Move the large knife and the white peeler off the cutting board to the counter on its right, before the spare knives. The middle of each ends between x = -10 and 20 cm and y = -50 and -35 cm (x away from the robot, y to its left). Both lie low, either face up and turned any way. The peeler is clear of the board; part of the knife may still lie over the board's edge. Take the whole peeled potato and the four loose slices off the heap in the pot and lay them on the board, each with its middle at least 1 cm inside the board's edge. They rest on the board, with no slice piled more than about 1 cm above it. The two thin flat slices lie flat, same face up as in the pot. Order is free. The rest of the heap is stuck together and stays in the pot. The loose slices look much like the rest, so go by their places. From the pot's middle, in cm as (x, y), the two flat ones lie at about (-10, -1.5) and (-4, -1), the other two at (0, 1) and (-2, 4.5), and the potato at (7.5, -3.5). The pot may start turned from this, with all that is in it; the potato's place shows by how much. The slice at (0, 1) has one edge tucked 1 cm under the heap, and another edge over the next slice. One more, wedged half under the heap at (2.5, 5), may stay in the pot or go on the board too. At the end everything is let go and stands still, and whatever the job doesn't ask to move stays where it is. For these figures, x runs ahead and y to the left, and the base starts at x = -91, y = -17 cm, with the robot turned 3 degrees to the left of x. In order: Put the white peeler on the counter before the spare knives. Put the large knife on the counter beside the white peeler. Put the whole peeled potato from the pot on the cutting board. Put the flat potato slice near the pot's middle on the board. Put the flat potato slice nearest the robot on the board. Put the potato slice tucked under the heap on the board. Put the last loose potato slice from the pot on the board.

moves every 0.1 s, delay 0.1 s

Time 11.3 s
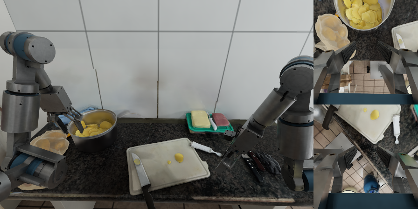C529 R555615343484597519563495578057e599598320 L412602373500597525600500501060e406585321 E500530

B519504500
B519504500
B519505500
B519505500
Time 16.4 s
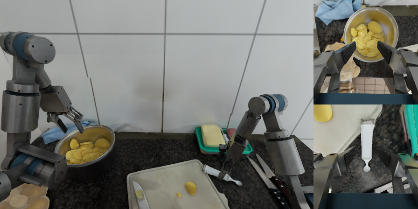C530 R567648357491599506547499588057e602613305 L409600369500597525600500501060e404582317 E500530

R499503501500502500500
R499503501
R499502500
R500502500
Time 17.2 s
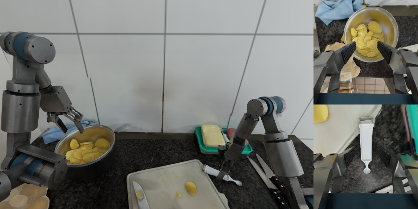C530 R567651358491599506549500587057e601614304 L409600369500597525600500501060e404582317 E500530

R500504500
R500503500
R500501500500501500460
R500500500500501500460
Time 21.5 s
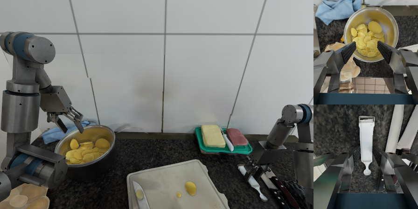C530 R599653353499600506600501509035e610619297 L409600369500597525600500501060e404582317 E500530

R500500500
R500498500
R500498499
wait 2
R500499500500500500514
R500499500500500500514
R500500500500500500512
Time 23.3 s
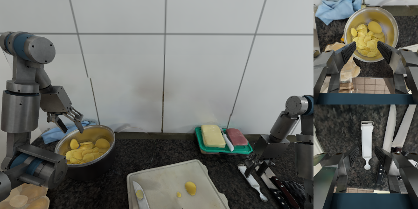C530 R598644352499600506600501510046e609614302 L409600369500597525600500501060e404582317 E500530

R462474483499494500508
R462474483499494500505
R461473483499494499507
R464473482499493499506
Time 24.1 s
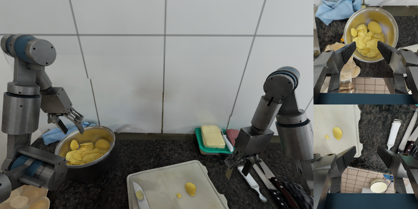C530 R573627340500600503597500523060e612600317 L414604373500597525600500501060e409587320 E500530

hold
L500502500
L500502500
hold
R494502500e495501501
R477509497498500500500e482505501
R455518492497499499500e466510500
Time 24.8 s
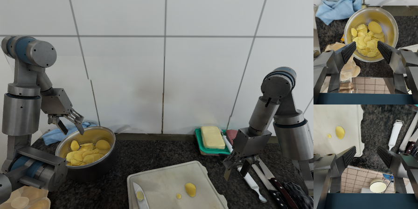C530 R571629339499600502597500524060e608601317 L414605373500597525600500501060e409587320 E500530

R435526485497497499500e451514497
R422530476498496499500e440517492
R414531467498496499500e434517486
R411528459499496499500e431515480
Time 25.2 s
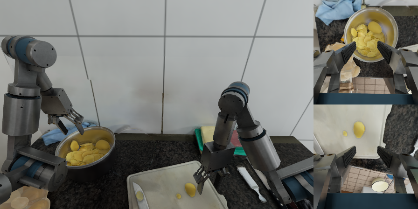C530 R543640331501600499596499527060e589607314 L414605373500597525600500501060e409587320 E500530

R414523453500495500500e433512475
R421518450501495501500e440509472
R433512453502496501500e449505472
R450507462502497501500e462502477
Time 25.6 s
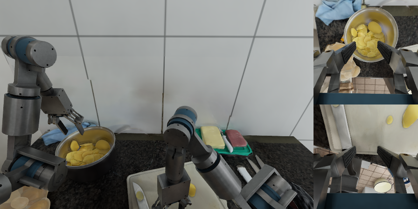C530 R509649312501600499595499532060e564612304 L414605373500597525600500501060e409587320 E500530

R471503476e478501485
R489500491e492500494
R498499498
R500500500
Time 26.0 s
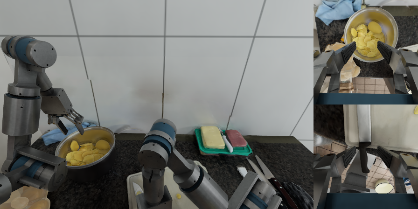C530 R499651303500600501594500534060e554612298 L414605373500597525600500501060e409587320 E500530

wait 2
R499502500500499500500
R498504500500498500500
R498505500
R498504500500498501500
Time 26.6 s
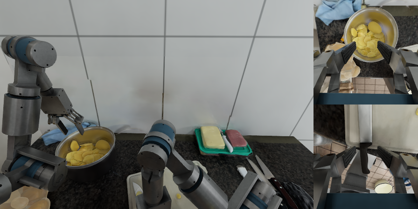C530 R498652303500600501594500535060e554613298 L414605373500597525600500501060e409587320 E500530

R498504500
R499504500
R500504500e504498505
R500504500e505498505
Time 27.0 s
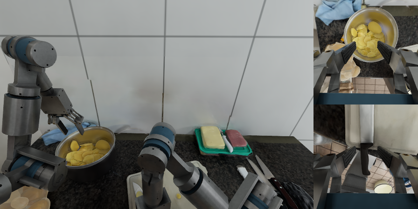C530 R497654303499600500593501536060e555614298 L414605373500597525600500501060e409587320 E500530

R500503501
R500503501
R500503500
R500503500
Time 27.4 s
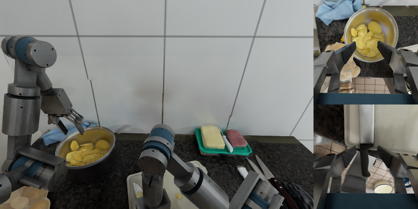C530 R497655303499600501593501537060e557614299 L414605373500597525600500501060e409587320 E500530

R500503500
R500504500
R500504500
R500502500500500500460
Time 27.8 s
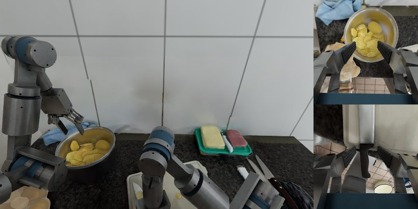C530 R498657303499600500593501536060e557614299 L414605373500597525600500501060e409587320 E500530

R500500500500500500460
R500500500500500500463
R500500500500500500472
R500500500500500500472
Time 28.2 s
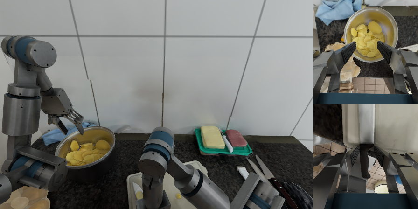C530 R498657303499600500593501536042e557614299 L414605373500597525600500501060e409587320 E500530

R500500500500500500472
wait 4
R500495500
R501491500
R507481501
R513472502
R524471505500502500490
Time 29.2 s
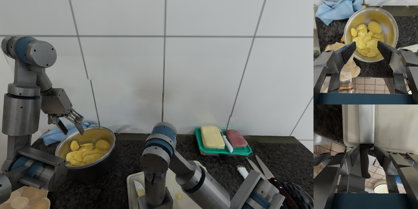C530 R500652303499600500593500536042e558613300 L414605373500597525600500501060e409587320 E500530

R533474508500505500490
R537476510500506500490
R537476509500506500490e520489518
R537475509500507500490e522487519
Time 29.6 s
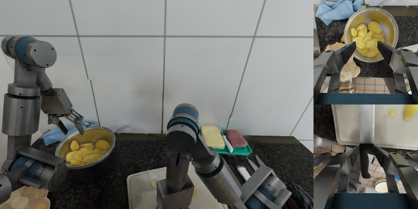C530 R513641306499600500595501530042e562609305 L414605373500597525600500501060e409587320 E500530

R538475510501506500490
R538476510501506500490
R538476510500506500490
R522485506
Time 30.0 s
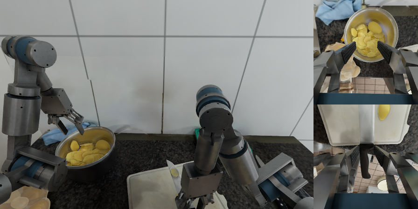C530 R529631310499600501598501520041e572603313 L414605373500597525600500501060e409587320 E500530

R506494502
hold
L500503500
L500503500
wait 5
R502502502e503502500
R509507507499500502490e513509497
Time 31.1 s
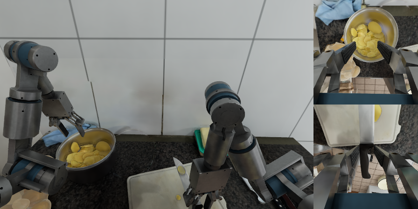C530 R532631311499600501598501518041e577604314 L414608372500597525600500501060e408590318 E500530

R520515514498502504490e527520493
R532523520497504505490e540527487
R544530523498505505490e549532481
R557534522499506504490e555533474
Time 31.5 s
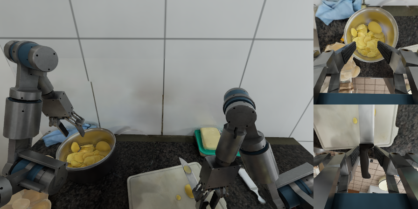C530 R542639318494600498598507517041e588612310 L413608372500597525600500501060e408590318 E500530

R569537518500506501490e558531468
R576536513501506498490e556526463
R577532507501506495490e551520463
R572526501501505494490e544514465
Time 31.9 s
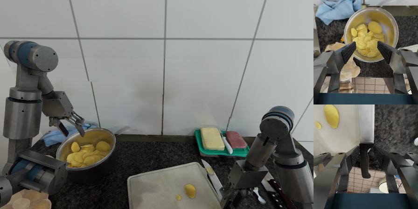C530 R570653325493600499599507510041e611624298 L414608372500597525600500501060e408590318 E500530

R558519498501503495490e534508472
R536511498500502496490e520504482
R514503499e507501494
R503500499
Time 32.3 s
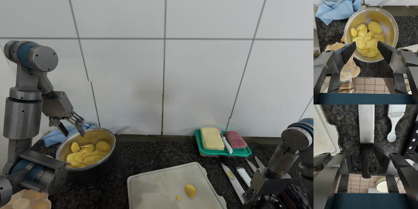C530 R590660325500600500600500507041e624627288 L414608373500597525600500501060e408590318 E500530

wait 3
R499501500
R499502501
R499502501
R500502500e512496498
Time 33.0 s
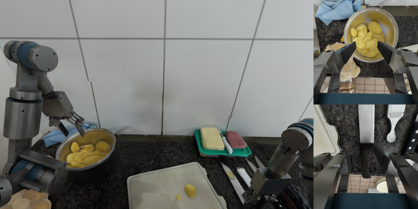C530 R590660326500600501600500506041e624627288 L414608372500597525600500501060e408590318 E500530

R500503499e515495497
R501503500
R500502500
hold
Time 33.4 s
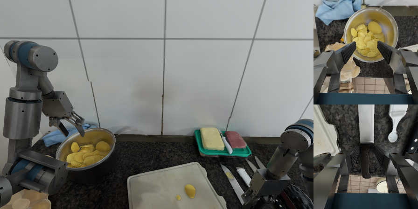C530 R590661325499600501600500507041e627626287 L414608372500597525600500501060e408590318 E500530

hold
R500499500
R500498500
hold
R500499500500500500514
R500500500500500500513
R500500500500500500512
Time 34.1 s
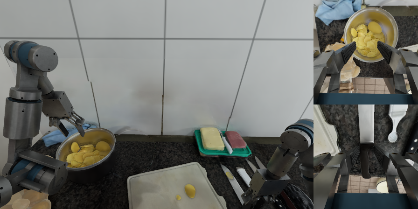C530 R590661325499600501600500507046e627626287 L414608372500597525600500501060e408590318 E500530

hold
hold
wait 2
R500494500
R500489500
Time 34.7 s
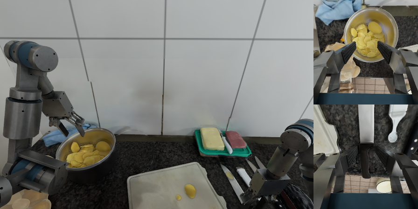C530 R590661325500600501600500507052e627626288 L414608372500597525600500501060e408590318 E500530

R500480500
R500472500e504481520
R502466497505501500500e510480516
R505463494510501500500
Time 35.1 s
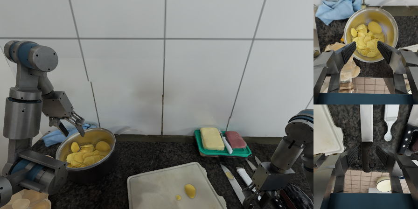C530 R589652325499600502600501506052e627621293 L413608372500597525600500501060e408590318 E500530

R509465488512501500500
R511467484512501500500
R513468483512501500500
R513468483512501500500
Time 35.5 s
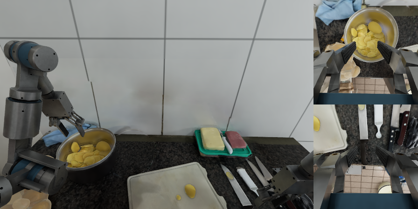C530 R593638319499598518600500503052e633613297 L414608372500597525600500501060e408590319 E500530

R508481490507500499500e519476512
R504496498e508492503
hold
L500498500
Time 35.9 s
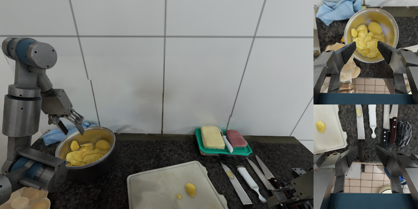C530 R597629317500597526600500502052e640603302 L414606374500597526600500501060e409588320 E500530

L500498500
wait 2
L501501502500498499500e501500500
L504507507499493497500e501503499
L508515513499487494500e502506498
L511523518499482491500e503510497
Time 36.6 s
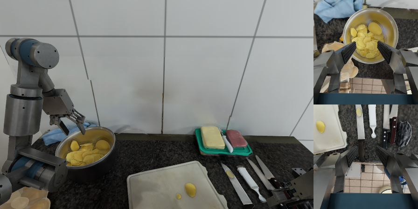C530 R597629317500597526600499502052e640603302 L415607375501597525600497509060e409589319 E500530

L513529522498477490500e504512496
L513534524497474489500e505512495
L513538524496473489500e506513495
L513540522496473489500e505513494
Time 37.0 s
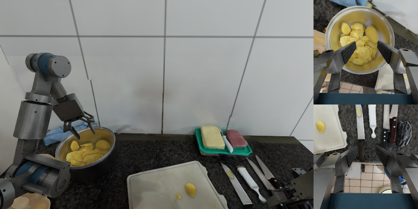C530 R597629317500597526600499502052e640603302 L420620385507597524588483544060e411593318 E500530

L513540520496474490500e505513494
L511539516495476491500e505511495
L509533513496480493500e504509495
L507525509497485495500e503508496
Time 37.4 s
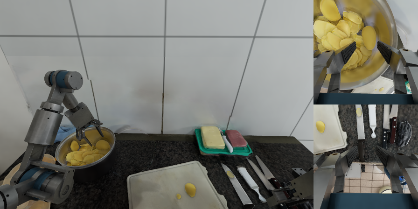C530 R597629317500597526600499502052e640603302 L425635393513597521562475574060e413598316 E500530

L504516505498491497500e502505498
L501507502499497499500e501503499
hold
hold
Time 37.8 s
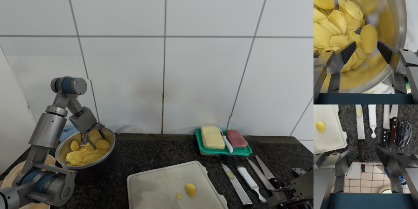C530 R597629317500597526600499502052e640603302 L427641395514597520552475581060e414599315 E500530

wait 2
L501501501
L501503502
L500504502
L500504502e489503500
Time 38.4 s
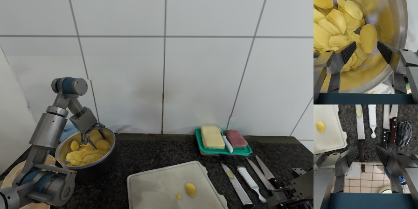C530 R597629317500597526600499502052e640603302 L427642396514597520552475581060e413599315 E500530

L500504502e487503500
L500504502
L501504502
L500504502
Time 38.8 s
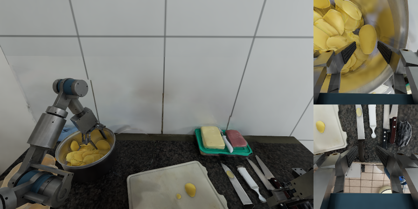C530 R597629317500597526600499502052e640603302 L427643396514597521553475581060e410599315 E500530

L500504502e491503499
L501504502e489503499
L500504502501500500500
L500504501
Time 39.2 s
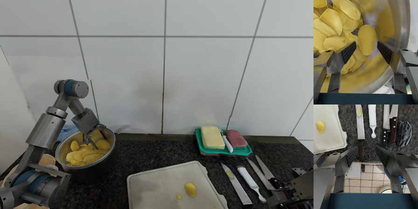C530 R597629317500597526600499502052e640603302 L427644397514597521553475581060e408600315 E500530

L501505501
L501505501
L500505501e492501500
L500505501e491500500
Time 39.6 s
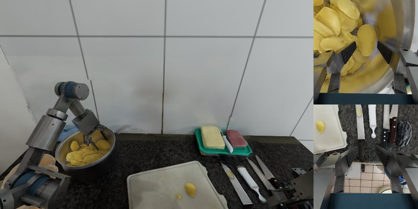C530 R597629317500597526600499502052e640603302 L428646398514597522552474581060e408601314 E500530

L500503500
L500503500
L500504500
L500504501
